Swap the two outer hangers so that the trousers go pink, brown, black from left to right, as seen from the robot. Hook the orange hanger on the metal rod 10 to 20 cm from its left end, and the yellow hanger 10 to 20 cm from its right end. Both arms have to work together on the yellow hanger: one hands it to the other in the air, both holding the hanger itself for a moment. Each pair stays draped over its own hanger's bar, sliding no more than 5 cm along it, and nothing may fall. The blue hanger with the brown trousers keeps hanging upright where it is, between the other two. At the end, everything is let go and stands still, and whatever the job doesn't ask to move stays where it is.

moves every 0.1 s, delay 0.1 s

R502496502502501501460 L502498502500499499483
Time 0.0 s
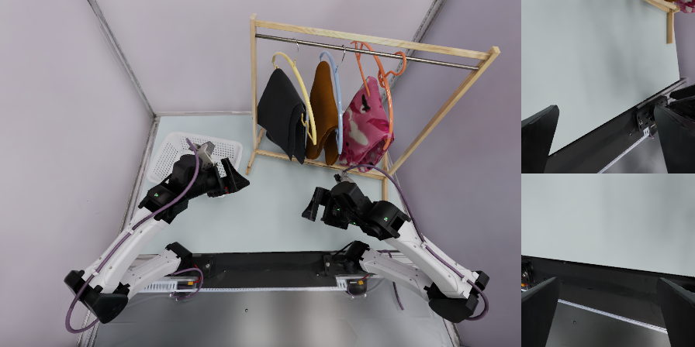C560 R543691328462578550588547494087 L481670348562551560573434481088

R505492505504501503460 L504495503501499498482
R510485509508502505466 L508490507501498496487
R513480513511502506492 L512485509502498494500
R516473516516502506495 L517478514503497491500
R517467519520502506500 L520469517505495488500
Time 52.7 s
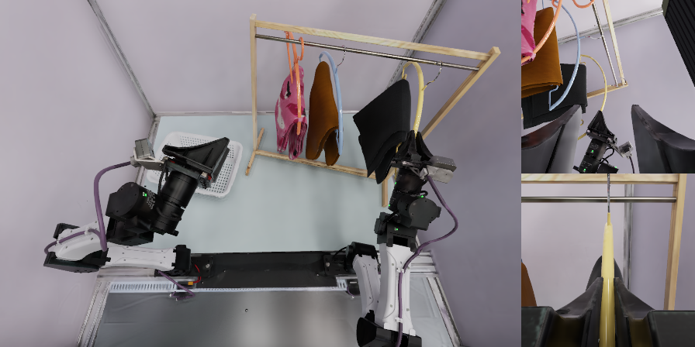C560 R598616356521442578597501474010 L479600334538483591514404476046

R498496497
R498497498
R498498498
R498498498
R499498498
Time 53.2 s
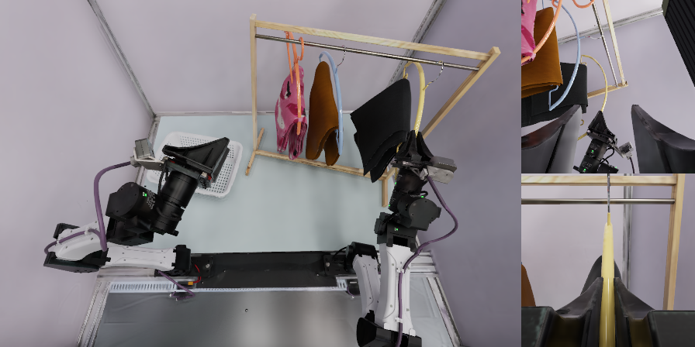C560 R598616355521441578597501474010 L479600334538483591514404476046

hold
hold
hold
hold
hold
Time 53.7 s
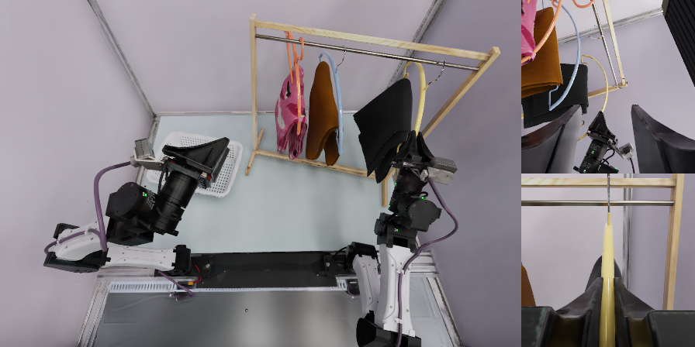C560 R598616355521440577597501474010 L479600334538483591514404476046

hold
hold
hold
hold
hold
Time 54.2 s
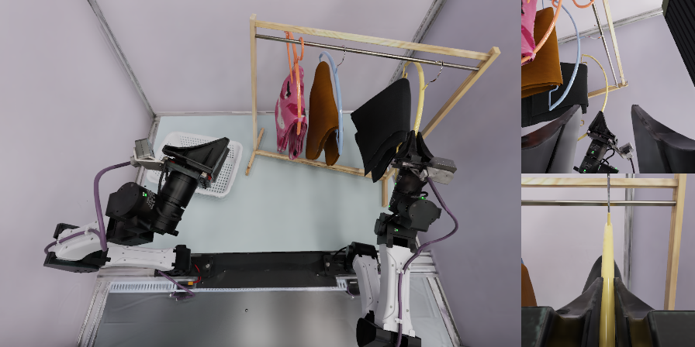C560 R597616355520440578597500475010 L479600334538483591514404476046

hold
hold
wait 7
R501502504
R502503508500500499490
R502505514499500498490
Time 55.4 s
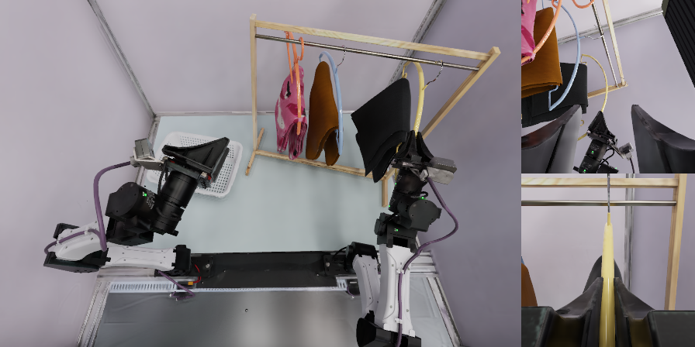C560 R597616355520441578597501475010 L479600334538483591514404476046

R502506517
R500506518
R498505517
R498505514
R498507512502501498490
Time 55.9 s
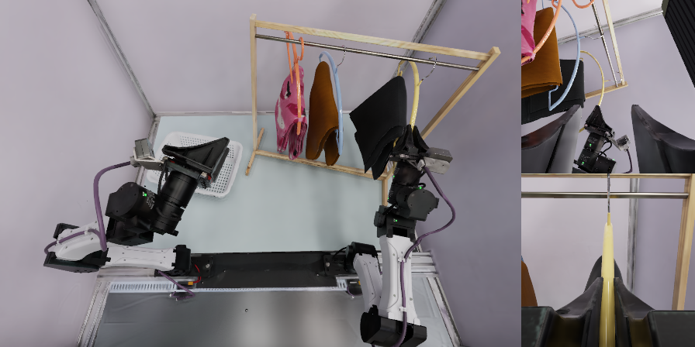C560 R597617362519442579597500477010 L479600334538483591514404476046

R501509509502503498490
R502511509501503498490
R502512509501503498490
R502513509501503498490
R501513510500503499490
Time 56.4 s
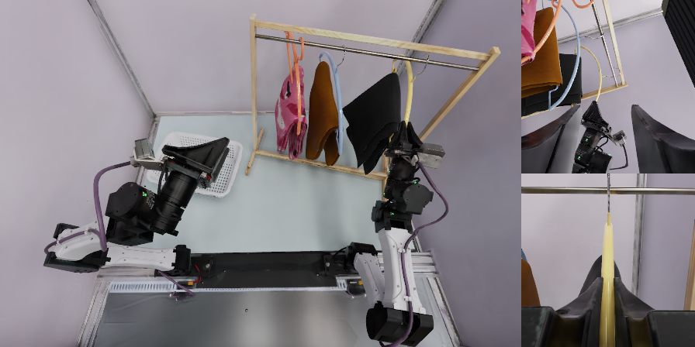C560 R596619366517441579598500478010 L479600334538483591514404476046

R501512511500503499490
R501509508500503499490
R501503503498504499490
R500500500495503500490
R499498499492503501490
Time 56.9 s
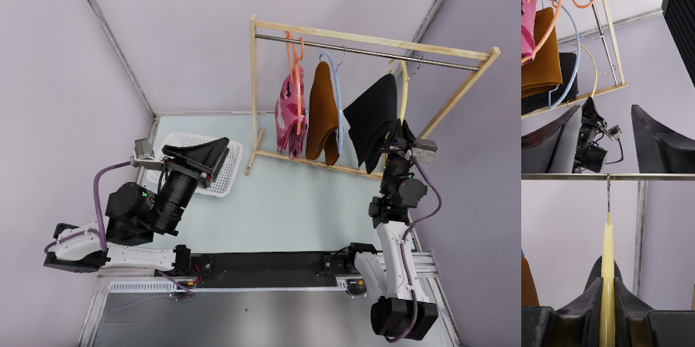C560 R596622371518443580598500478010 L479600334538483591514404476046

R499495498490503501490
R499493495490503501490
R500495494490503501490
R501499494490503500490
R502502495491503500490
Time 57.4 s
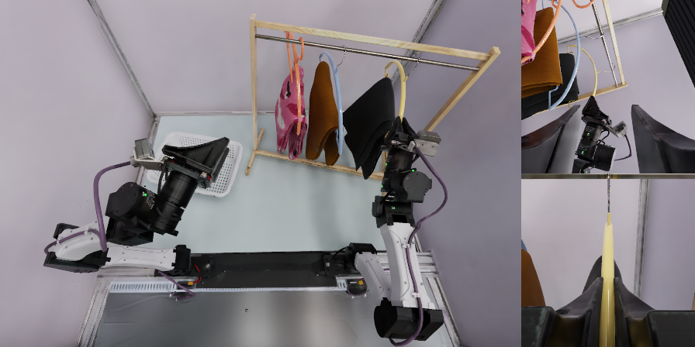C560 R594619371520451585597501478010 L479600334538483591514404476046

R501504497493502499490
R501504497495502499490
R501503497497502499490
R501503498497502499490
R500503498497501499490
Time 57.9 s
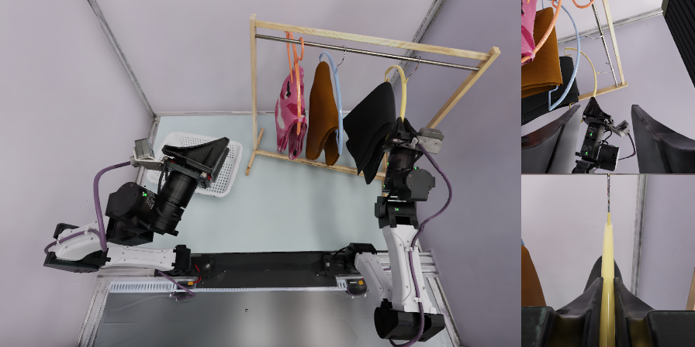C560 R595619370521455587597501477010 L479600334538483591514404476046

R500503499497501499490
R501503499
R501503501
R501503501
R501503502
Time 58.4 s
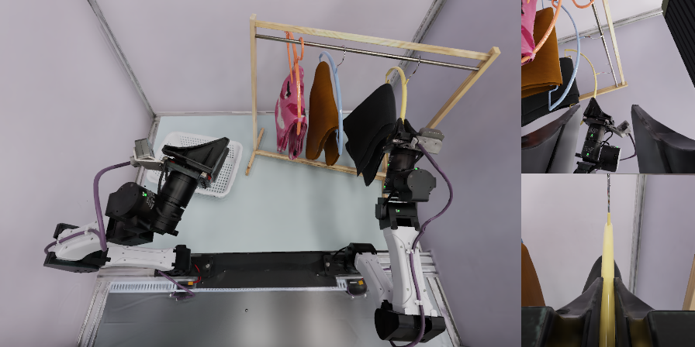C560 R595619369521456587597499476010 L479600334538483591514404476046

R500503502
R500503502
R500503502
R500503502
R500503502
R500503501
R500503501
R500502501
R500503501
R501503501
R500502500
R500502501
R500502501
R500502501
R500502501
R500502501500500500538
R500502501500500500538
R500502501499500500533
R500507503
R501510505496500500500
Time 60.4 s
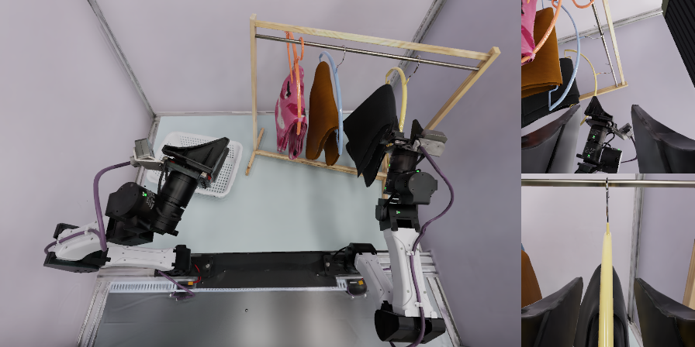C560 R595616368521453585597500476047 L479600334538483591514404476046

R501510505496500500500
R501510505496500500500
R499514499496500500500
R497518493496500500500
R494518479497500500500
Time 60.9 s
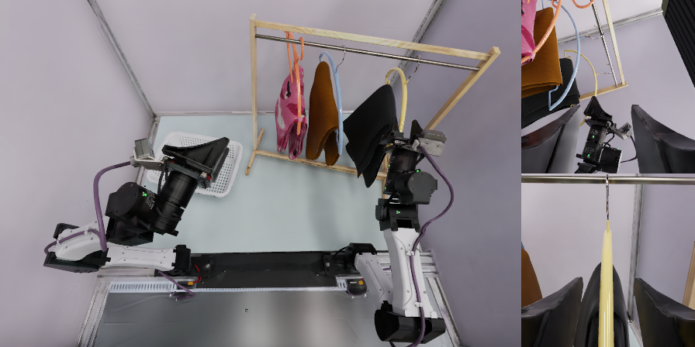C560 R595617368521454586597500476047 L479600334538483591514404476046

R492519472497500500500
R494515473
R497510478497502500500
R498512488494502500500
R498512491493502499500
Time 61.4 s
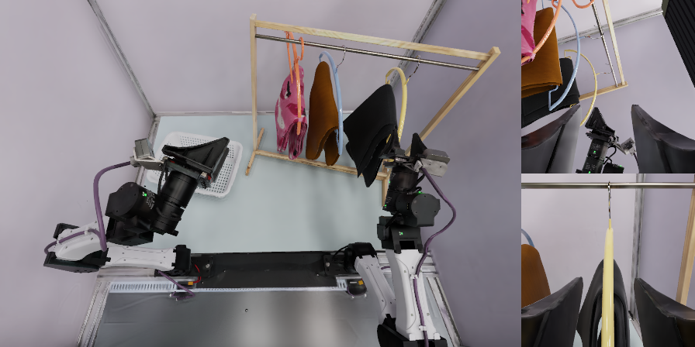C560 R591618356520452585597501477047 L479600334538483591514404476046

R499507489496502499500
R501500487498503499500
R502497489
R501493487
R501491485
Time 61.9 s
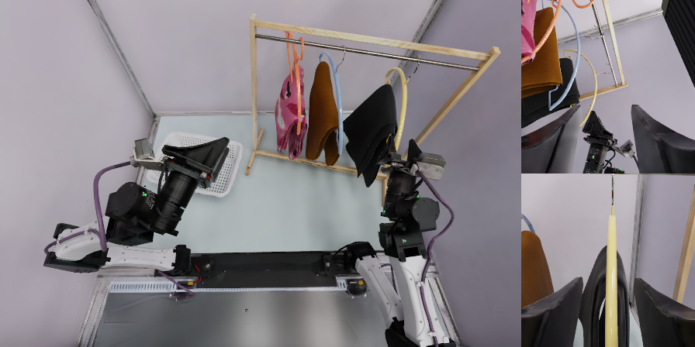C560 R590620354520456587597499477047 L479600334538483591514404476046

R501491486
R503493489
R505498494
R503501497
R502500497
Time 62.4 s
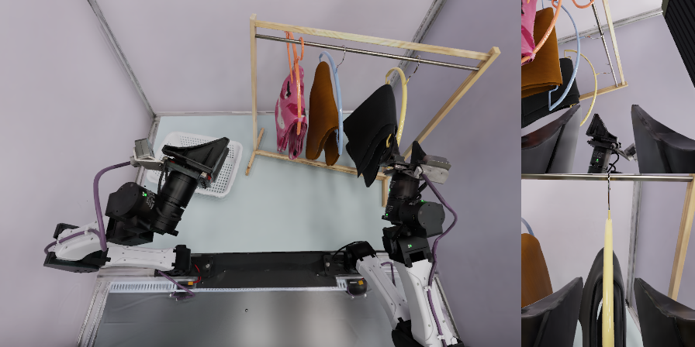C560 R590618351521456587597499476047 L479600334538483591514404476046

R501499497
R500499498
R500499498
hold
hold
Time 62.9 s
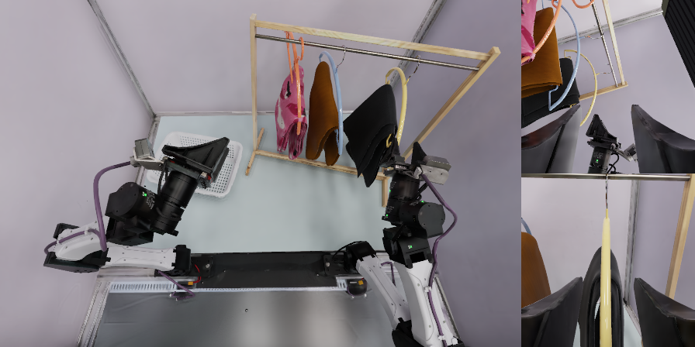C560 R591618350522456587597499475047 L479600334538483591514404476046

hold
hold
hold
hold
hold
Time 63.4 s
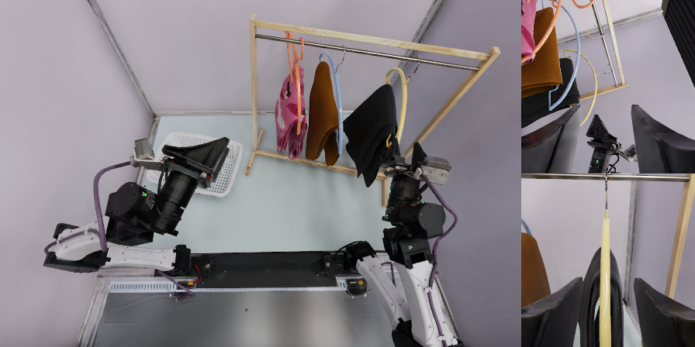C560 R591618350522456587597499475047 L479600334538483591514404476046

hold
hold
hold
hold
hold
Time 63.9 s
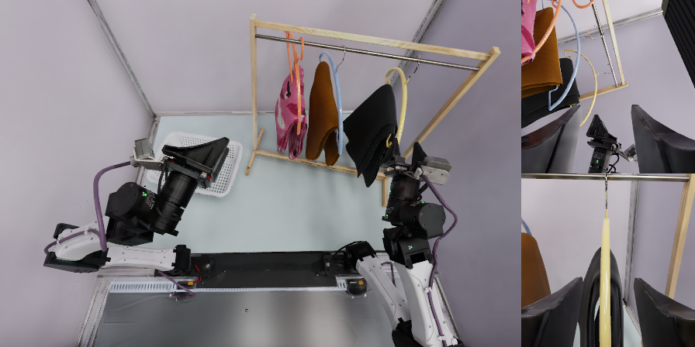C560 R591618350522456587597499475047 L479600334538483591514404476046

hold
hold
hold
hold
hold
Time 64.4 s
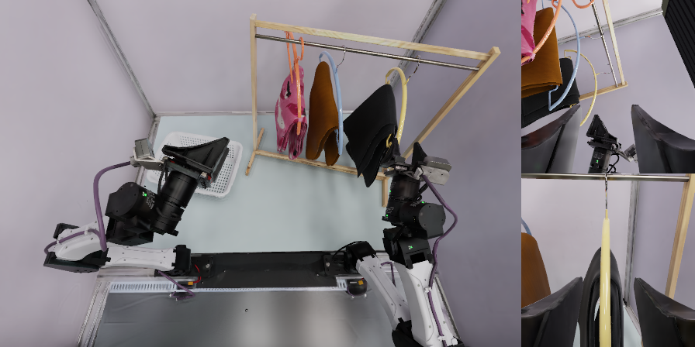C560 R591618350522456587597499475047 L479600334538483591514404476046

done
